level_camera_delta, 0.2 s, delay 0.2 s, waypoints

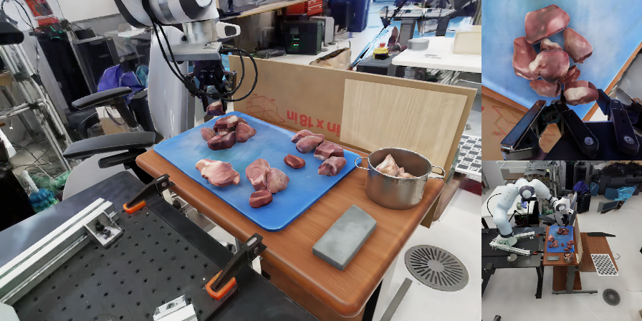R -102 291 735, -1 100 -3, -95 0 30, 50. Camera 358, -6 54 84, 99 11 0

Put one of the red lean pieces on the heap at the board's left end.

R503525511504498500461
